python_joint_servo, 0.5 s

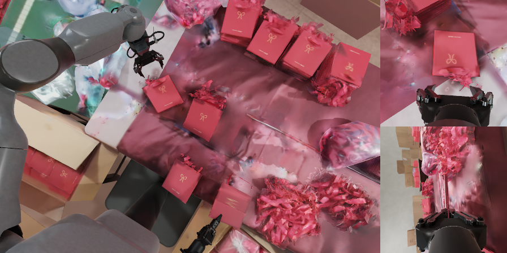R joints -134 68 16 121 115 33 -35, 197 -261 118, 93 -19 -32, -31 6 -95, 5. L joints -26 -63 111 -43 -35 -31 55, 561 301 42, -14 -22 -96, -86 51 1, 89. Camera 367 -16 951, 8 5 -100, 53 -85 0
right.servo_j([-2.342, 1.180, 0.282, 2.119, 2.006, 0.571, -0.603])
right.gripper.move(0.005)
left.servo_j([-0.452, -1.092, 1.937, -0.751, -0.612, -0.533, 0.966])
left.gripper.move(0.089)

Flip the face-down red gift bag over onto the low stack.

right.servo_j([-2.344, 1.172, 0.315, 2.102, 1.986, 0.500, -0.610])
right.gripper.move(0.000)
